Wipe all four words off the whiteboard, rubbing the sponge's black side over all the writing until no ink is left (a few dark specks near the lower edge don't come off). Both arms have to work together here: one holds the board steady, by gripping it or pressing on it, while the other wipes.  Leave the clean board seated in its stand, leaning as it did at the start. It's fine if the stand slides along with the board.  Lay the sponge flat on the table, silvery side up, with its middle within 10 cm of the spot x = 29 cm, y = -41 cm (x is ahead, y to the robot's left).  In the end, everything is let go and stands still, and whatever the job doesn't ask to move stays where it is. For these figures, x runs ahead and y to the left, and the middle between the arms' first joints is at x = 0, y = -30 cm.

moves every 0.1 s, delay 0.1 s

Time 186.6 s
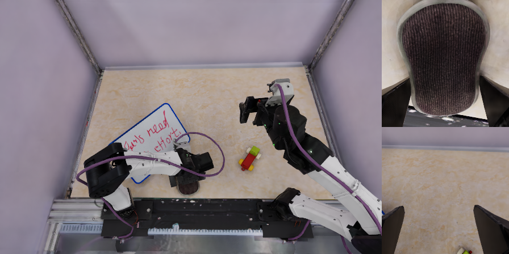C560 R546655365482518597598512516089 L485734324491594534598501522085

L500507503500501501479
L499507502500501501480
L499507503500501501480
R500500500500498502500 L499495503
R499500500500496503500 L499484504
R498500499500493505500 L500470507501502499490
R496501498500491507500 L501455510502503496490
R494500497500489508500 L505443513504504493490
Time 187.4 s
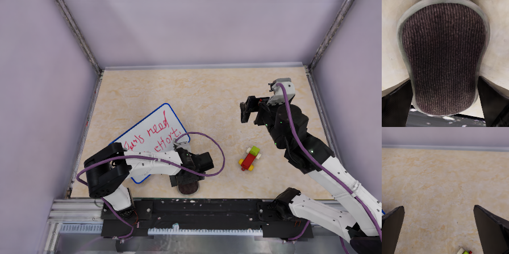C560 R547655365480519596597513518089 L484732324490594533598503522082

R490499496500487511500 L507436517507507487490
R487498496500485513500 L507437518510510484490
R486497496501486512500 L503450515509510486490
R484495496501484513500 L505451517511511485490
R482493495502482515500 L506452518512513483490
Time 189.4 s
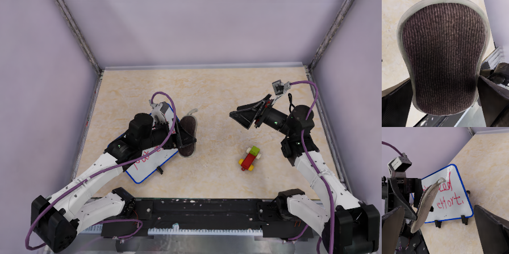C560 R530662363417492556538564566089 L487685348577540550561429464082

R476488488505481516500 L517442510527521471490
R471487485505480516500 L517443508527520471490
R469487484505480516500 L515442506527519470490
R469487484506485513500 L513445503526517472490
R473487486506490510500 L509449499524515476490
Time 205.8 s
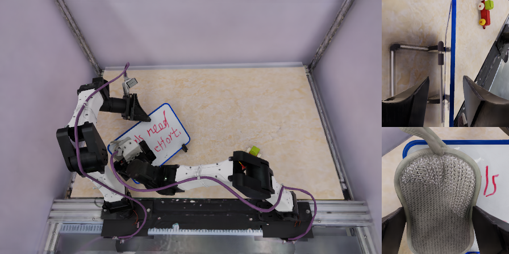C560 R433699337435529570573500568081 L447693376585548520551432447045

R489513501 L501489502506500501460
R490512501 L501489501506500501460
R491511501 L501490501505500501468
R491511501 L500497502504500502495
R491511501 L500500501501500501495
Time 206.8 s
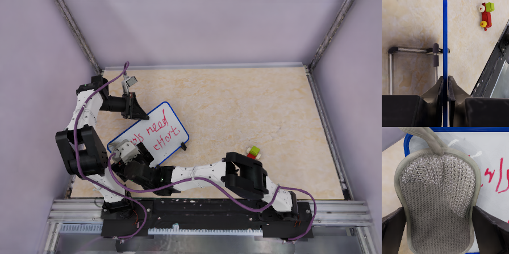C560 R430704338435530570573499568081 L447691376585548522551435444006

R495502505 L500503500
R495503504 L500504500
R495503504 L500505499
R497503503 L500504498
R499503502 L501503497
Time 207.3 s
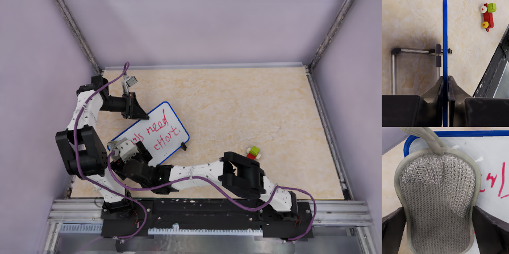C560 R429704339436529571574500567081 L447692377585548523551436443005

R500503502 L500503497
R500503502 L501503497
R500503502 L501503497
R500502502 L501503497
R500502501 L500503497
R501502501 L501503497
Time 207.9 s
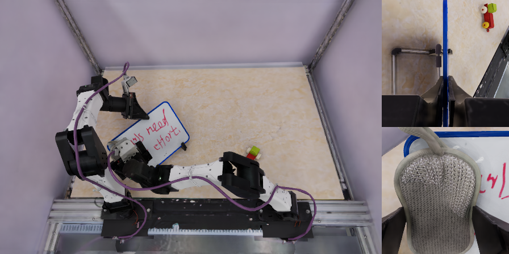C560 R428704339435529571574500567081 L447692377585548523552436443005

R501502501 L500503497
R501502501 L500503497
R501502501 L500503497
R501502501 L500503497
R501502501 L500503497
L500503498
R501502501 L500503498
L500503498
L500503498
L500503498
L500503498
R506501506 L500503498
R511501511 L500503498
R522501521 L500503498
R533501530 L500503498
R532501527499502497490 L500503498
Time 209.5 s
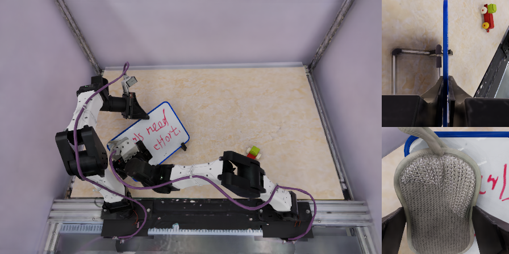C560 R429704340433527569572502570081 L447692377585547524551437442005

R538501534500504496490 L500503498
R543502539501505495490 L500503497
R540503533501505495490 L500503497
R544506534501505495490 L500503497
R548509535501506496490 L500503497
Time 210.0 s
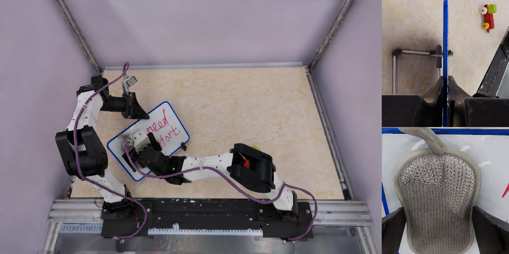C560 R437704347431528567570503571081 L447692377585547524551437442005

R544509529501506496490 L500503497
R544508530500505496490 L500503497
R544507531500504496490 L500503497
R540506527500504495490 L500503497
R547505537501507494490 L500503497
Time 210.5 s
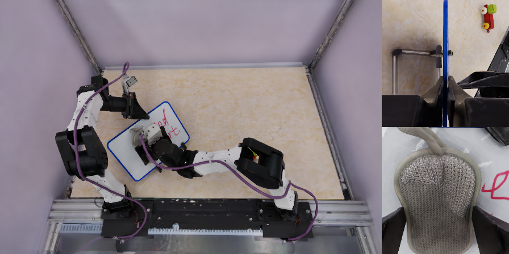C560 R447705354429526565569505573081 L447692377585547524551437442005

R549504543501508494490 L500503497
R542506534501507494490 L500503496
R540500537501506494490 L500503496
R537496538500505494490 L500503496
R532495532500505494490 L500503496497501500495
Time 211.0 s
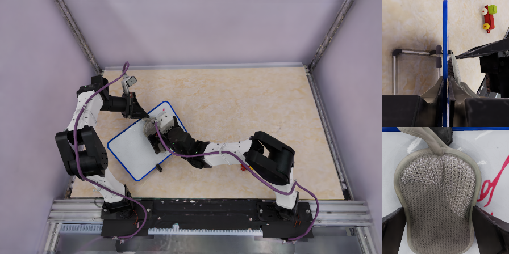C560 R458704366431527567571504571081 L447692378585547525552437442005

R536493535500505494490 L501503495497501500495
R540492539501506494490 L501503494497501500495
R538493536501507494490 L501503494497501500495
R544500534501506494490 L501503494497501500495
R546507527500505495490 L501503494497501500495
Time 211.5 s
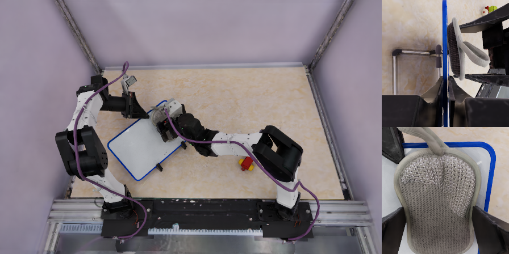C560 R467701379433526570573503568081 L447692378585547525552437442005

R541520505499501495490 L501503494497501500495
R540530492499502496490 L501503494497501500495
R527526487499501497490 L501503494497501500495
R503515474 L501503494497501500495
R487506468 L501503494497501500495
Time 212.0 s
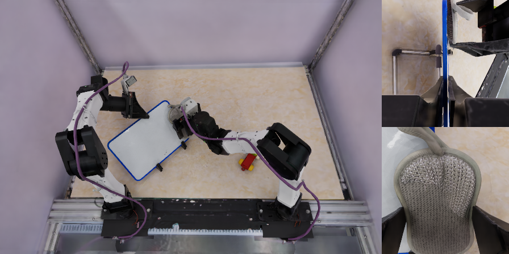C560 R480709382437530572575501566081 L447692378585547525552437442005

R474501462 L501503494497501500495
R462498456 L501503494497501500495
R467498465 L501503495497501500495
R465496469 L501503495
R465497468 L501503495
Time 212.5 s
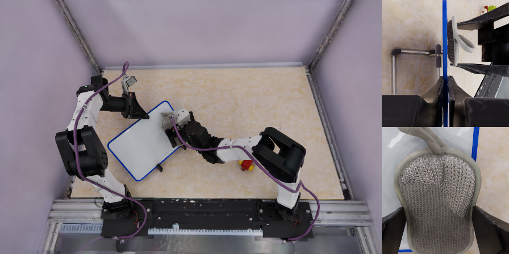C560 R472710373436529572575499567081 L447692378585547524552436443005

R470498471 L501503496
R464499463497498501490 L501503496
R462503458496497500490 L501503496
R469504463496498500490 L501503496
R465505458496496500490 L501503496
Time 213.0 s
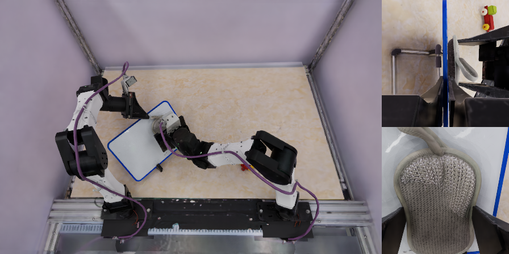C560 R461707366438527574577497564081 L447692378585547524552436443005

R464507456495497500490 L501503496
R470506463496498500490 L501503496
R466507457495497500490 L501503496
R465509455495497499490 L501503496
R471508461495497499490 L501503496
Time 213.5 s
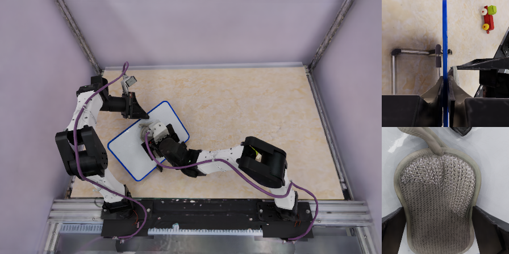C560 R453707359439526575577497564081 L447692377585547524552436443005

R468510457495496499490 L501503496
R468512455495496499490 L501503496
R473510462496497499490 L501503496
R468509458496496498490 L501503496
R468509459495497498490 L501503496
